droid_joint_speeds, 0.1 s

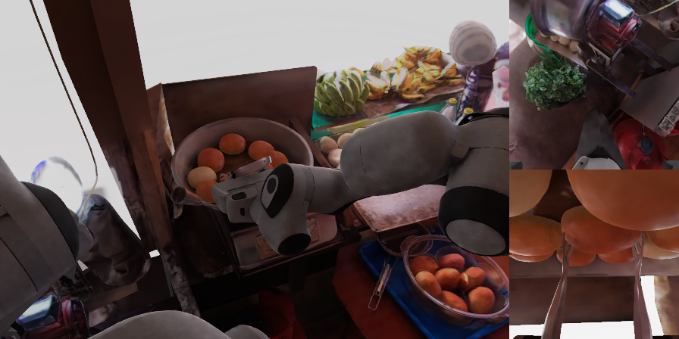R joints 69 28 -26 -113 -128 137 22, 549 142 242, 97 17 -16, -17 99 0, 57. L joints 32 -59 15 -153 13 95 35, 154 512 408, 0 -1 -100, 75 -66 0, 78. Camera -242 279 983, 72 -15 -67, -20 -98 0

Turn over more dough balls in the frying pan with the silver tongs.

[-0.03, -0.07, -0.02, 0.05, 0.11, 0.18, -0.17, 0.28, 0.00, 0.00, 0.00, 0.00, 0.00, 0.00, 0.00, 0.00]
